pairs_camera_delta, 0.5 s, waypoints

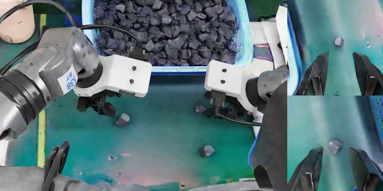R 120 16 766, -63 20 75, 18 -90 39, 33. L -47 13 672, 32 43 84, -17 90 -40, 32. Camera 718, 18 -35 -92

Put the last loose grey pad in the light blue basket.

R: position x=-8 y=+11 z=+14 rotation rx=-0.1 ry=+0.1 rz=+0.4 grip=+1 | L: position x=+1 y=-3 z=-3 rotation rx=+0.3 ry=+0.4 rz=-0.4 grip=+2
